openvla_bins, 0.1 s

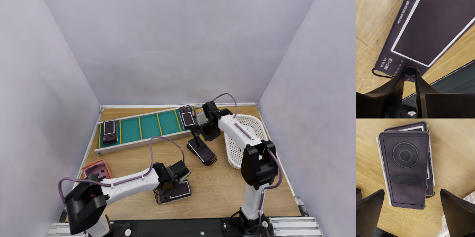R 140 126 892, -28 44 85, 82 -35 45, 86. L -58 358 784, 11 53 84, 70 56 -45, 15. Camera 887, -1 -62 -78

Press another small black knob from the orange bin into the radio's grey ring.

128 128 128 128 128 128 255 128 128 128 128 128 128 119
